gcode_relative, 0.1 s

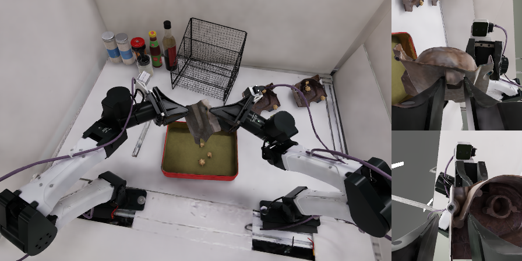R 203 -6 299, 39 89 23, 24 15 -96, 40. L 220 86 267, 57 -81 -14, -16 -28 95, 24. Camera -171 22 826, 50 3 -86, 8 -100 2

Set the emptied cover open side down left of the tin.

T1 G91 G1 X8.4 Y-12.6 Z-1.3 A-1.7 B-1.6 C-2.5 S40.2
T2 G91 G1 X1.5 Y1.6 Z-5.1 A3.4 B1.3 C-0.8 S0.0
